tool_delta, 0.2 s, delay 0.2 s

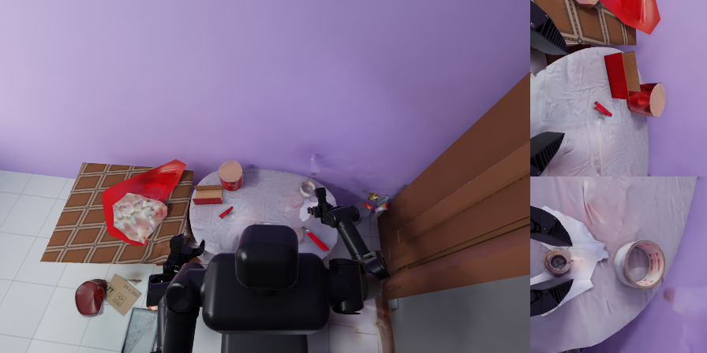R 289 1388 557, -10 88 47, 98 0 21, 44. L -319 1259 360, 22 57 79, 96 0 -27, 94. Camera 1426, 1 88 48, 100 -1 0

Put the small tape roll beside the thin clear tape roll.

R493499510500500500501
